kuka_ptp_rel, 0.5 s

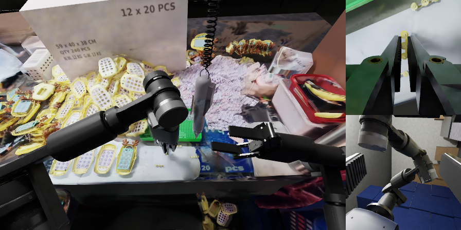R joints -83 83 100 -89 112 97 7, 421 -118 280, 1 97 25, 4 25 -97, 72. L joints -135 -110 152 -64 -32 102 -45, 494 18 36, -1 1 -100, -36 -93 0, 6. Camera 262 -34 597, 57 5 -82, 4 -100 -4

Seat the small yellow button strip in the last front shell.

R: GRIP(74.8)
L: PTP_REL {A1 2.30, A2 6.56, A3 -4.13, A4 -23.64, A5 -2.08, A6 16.57, A7 -16.71}
L: GRIP(2.4)
